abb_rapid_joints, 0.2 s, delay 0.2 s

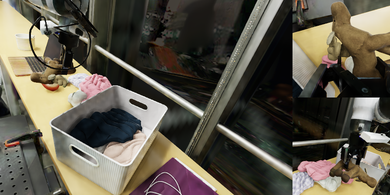R joints 11 20 21 -111 -3 123 42, 485 318 211, -16 1 -99, 16 99 -2, 73. Camera 302 -410 540, 61 63 -48, 78 -59 22
MoveAbsJ [11.4,20.1,21.3,-111.1,-2.6,122.6,42.5], vmax, fine, tool0;
g_MoveTo 73.2;

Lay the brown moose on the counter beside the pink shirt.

MoveAbsJ [12.0,28.3,21.3,-107.5,-1.5,123.3,41.8], vmax, fine, tool0;
g_MoveTo 72.3;
